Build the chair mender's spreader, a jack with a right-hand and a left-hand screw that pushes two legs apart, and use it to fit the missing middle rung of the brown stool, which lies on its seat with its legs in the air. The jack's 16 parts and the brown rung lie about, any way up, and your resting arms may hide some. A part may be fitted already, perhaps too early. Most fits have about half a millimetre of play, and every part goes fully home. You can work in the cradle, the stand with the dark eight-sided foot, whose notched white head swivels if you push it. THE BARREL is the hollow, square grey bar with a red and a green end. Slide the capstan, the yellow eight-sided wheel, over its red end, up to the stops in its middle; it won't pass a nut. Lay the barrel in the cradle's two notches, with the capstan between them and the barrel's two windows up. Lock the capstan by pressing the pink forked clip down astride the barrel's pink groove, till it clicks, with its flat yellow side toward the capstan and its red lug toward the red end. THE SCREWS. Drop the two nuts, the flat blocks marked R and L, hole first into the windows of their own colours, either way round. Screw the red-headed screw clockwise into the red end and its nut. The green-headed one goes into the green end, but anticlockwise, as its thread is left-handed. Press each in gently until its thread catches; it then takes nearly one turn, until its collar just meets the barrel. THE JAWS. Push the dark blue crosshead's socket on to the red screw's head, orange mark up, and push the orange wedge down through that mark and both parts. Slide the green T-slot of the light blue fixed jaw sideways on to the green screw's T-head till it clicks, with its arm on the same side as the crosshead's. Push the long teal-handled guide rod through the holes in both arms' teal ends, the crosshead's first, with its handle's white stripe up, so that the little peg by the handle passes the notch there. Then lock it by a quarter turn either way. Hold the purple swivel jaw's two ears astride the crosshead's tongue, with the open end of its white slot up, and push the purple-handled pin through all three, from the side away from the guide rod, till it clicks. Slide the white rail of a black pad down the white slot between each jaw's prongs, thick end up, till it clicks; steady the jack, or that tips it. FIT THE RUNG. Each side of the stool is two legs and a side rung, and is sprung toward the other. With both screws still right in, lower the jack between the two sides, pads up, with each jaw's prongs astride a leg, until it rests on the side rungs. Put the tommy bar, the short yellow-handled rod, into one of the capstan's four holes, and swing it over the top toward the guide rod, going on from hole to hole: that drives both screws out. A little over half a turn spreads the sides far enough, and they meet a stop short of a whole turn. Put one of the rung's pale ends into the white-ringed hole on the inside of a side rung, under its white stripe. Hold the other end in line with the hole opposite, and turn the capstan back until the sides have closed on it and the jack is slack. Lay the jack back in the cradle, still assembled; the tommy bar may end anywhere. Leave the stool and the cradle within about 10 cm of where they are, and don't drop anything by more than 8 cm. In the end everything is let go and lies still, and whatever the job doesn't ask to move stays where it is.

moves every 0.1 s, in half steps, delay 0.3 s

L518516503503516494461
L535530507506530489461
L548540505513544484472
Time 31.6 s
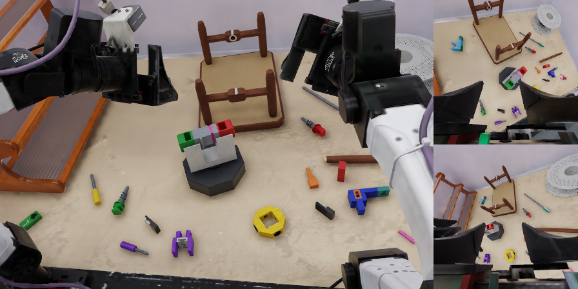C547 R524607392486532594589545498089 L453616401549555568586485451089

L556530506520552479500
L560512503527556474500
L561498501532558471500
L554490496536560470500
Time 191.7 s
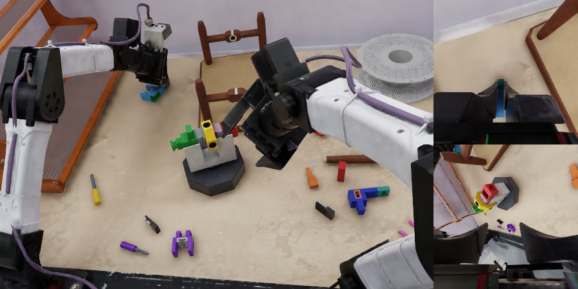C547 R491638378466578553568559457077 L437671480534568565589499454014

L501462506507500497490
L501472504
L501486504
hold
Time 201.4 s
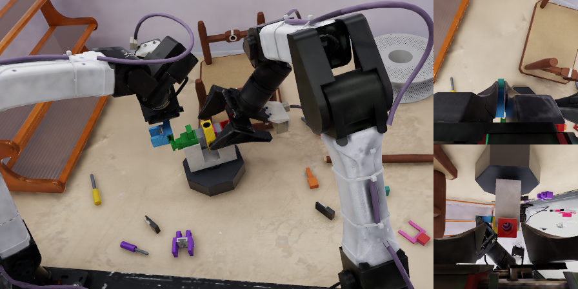C547 R473646396437577486526504404085 L447645415481567572597501524014

R499502494
hold
hold
hold
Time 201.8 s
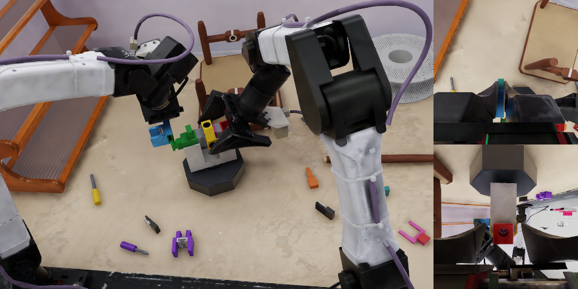C547 R473648394438577484526501403085 L447645415481567572597501524014

R500496502502500500461
R500496502502500500461
R500496502502500500471
R500496500500498500487
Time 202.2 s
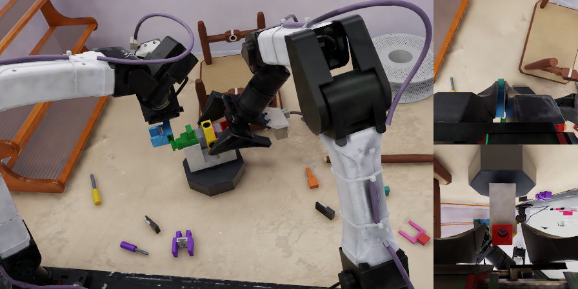C547 R473648394438577484525500403080 L447645415481567572597501524014

R500496500500498500487
R500496500500500500487
R502502500
R504508499499500496490
R507514497
R507514497
R507512497
R507512497
R507512497
R507512497
R505512497
R505512497
R505512497
R507512497 L500512500488500498490
R506512499 L500522498476498496490
R505512497 L499522496476498496490
R505510497 L492532490472498499490
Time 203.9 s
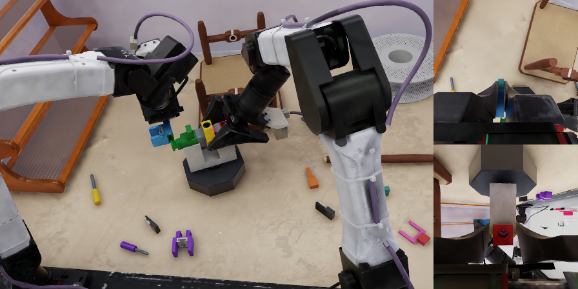C547 R472649394438577484525500403060 L448644415482567572597501524014

R505510497 L485534483469498500490
R505510497 L487534483468498498490
R505510497 L488528486474498499490
R505510497 L489524480478498500490
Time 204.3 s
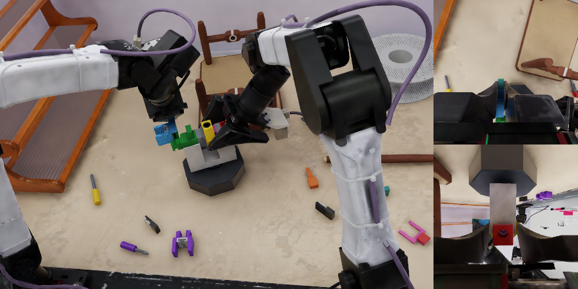C547 R472649394438577484525500403060 L450646415485574566597499523014

R505510497 L492520476481500503490
R505510497 L492516476485500503490
R505510497 L491514482489500504490
R504510499 L488512486491498504490
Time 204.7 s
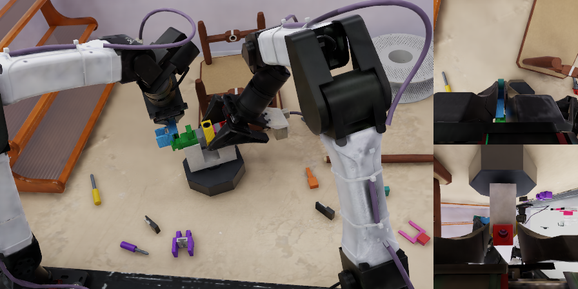C547 R472649394438577484525500403060 L451648414487580559597499524014

R504510499 L488512490493498505490
R505512497 L487512492493498505490
R505510497 L487510494493498505490
R505510497 L487510494493498505490
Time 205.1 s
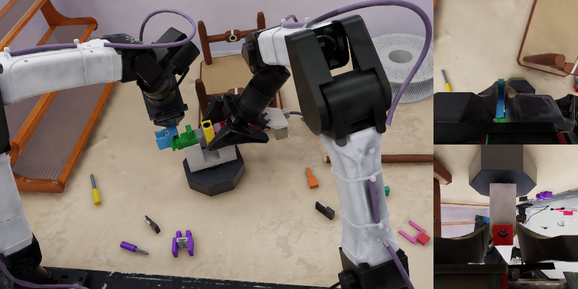C547 R472649394438577484525500403060 L451649413487581556597499524014

R505510497 L489510494493500503490
R505510497 L493506495
R505510497 L496504497
R504510499 L494502499
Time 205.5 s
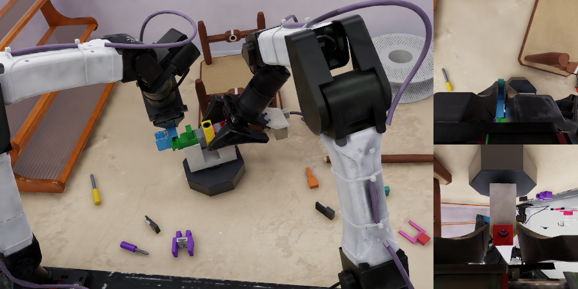C547 R472649394438576484525500403060 L450649412486582555597500524014

R504510499 L494502499
R505510497 L496502499
R505510497 L496502499
R505510497
R504510499
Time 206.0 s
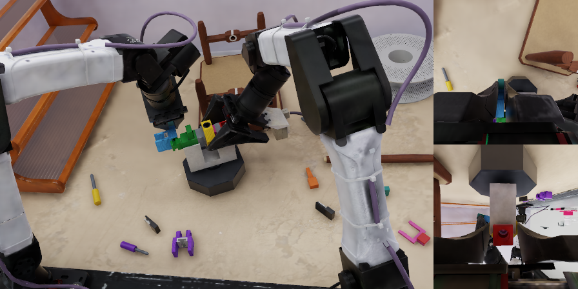C547 R472649394438576484525500403060 L450650412486583554597501524014

R505510497
R505510497
R505510497 L498500498
R504510499 L499500496502500500490
R505510497 L499500496
R505510497 L499500494504502501490
R505510497 L501498496
R504510499 L503496496
R505510497 L506490503507500497490
R505510497 L508486503507500497490
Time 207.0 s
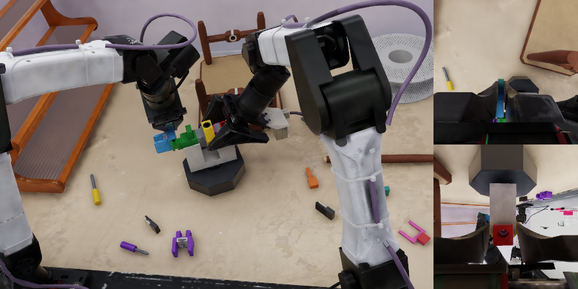C547 R472649394438576484525500403060 L449651411485584553597502524014

R505510497 L507486505507500497490
R504510499 L507486505507500497490
R505510497 L505486505507500497490
R505510497 L505486505507500497490
R505510497 L503486505507500497490
R505510497 L502488502
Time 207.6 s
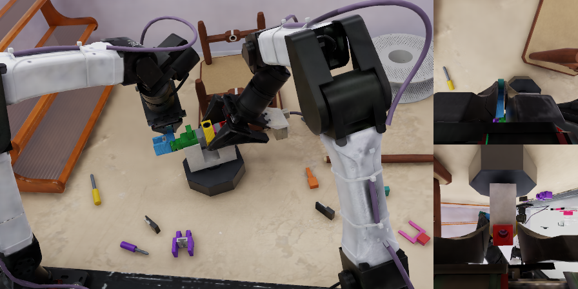C547 R472649394438576484525500403060 L449652411485584553597503524014

R504510499 L502492500
R505510497
R505510497 L498504498
R505510497 L496506497
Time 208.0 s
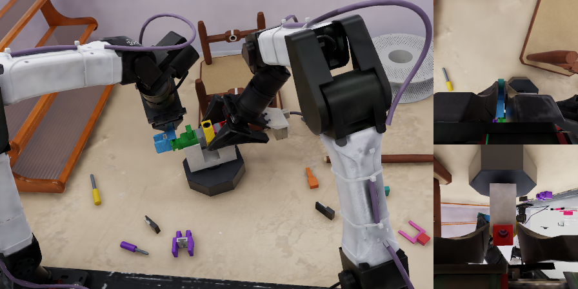C547 R472649394438576484525500403060 L450650411486582555597500524014

R505510497 L498506498
R505510497 L498504498
R505510497
R505510497
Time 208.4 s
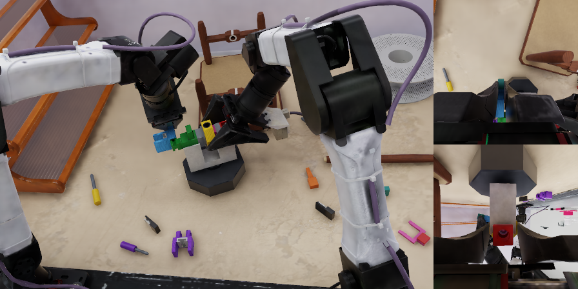C547 R472649394438576484525500403060 L449650411486582556597500524014

R505510497
R504510499 L501502496
R505510497 L501500494
R505510497 L501500492
R504510499 L502500490
R505510497 L502500488
R505510497 L503500486
R505510497 L505498485
R504510499 L505498485
R505510497 L504498487
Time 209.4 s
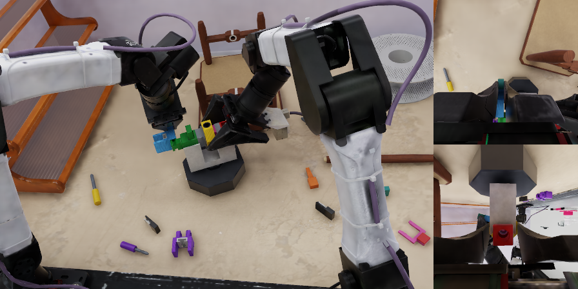C547 R472649394438576484525500403060 L449650411485581556597501524014

R504510499 L504500487
R505510497 L504500487
R505510497 L504500487
R505510497 L504500487
